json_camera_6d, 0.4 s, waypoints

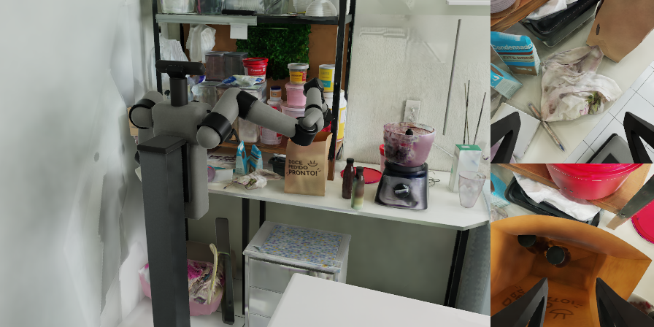R 305 -153 1989, -5 58 81, 100 -1 7, 41. L -51 -107 2031, 68 52 52, 41 32 -85, 89. Base. Camera 838, 0 -94 -34
{"right": {"position": [0.305, -0.153, 1.989], "rotation": [-0.050, -0.812, 0.581, 0.998, -0.014, 0.067], "gripper": 0.041}, "left": {"position": [-0.051, -0.107, 2.031], "rotation": [0.611, -0.792, 0.003, 0.414, 0.316, -0.854], "gripper": 0.089}, "base": [0.000, 0.000, 0.000]}

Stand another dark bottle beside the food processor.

{"right": {"position": [0.300, -0.156, 1.991], "rotation": [-0.068, -0.810, 0.582, 0.996, -0.027, 0.080], "gripper": 0.040}, "left": {"position": [-0.051, -0.108, 2.031], "rotation": [0.610, -0.792, 0.003, 0.414, 0.316, -0.854], "gripper": 0.089}, "base": [0.000, 0.000, 0.000]}
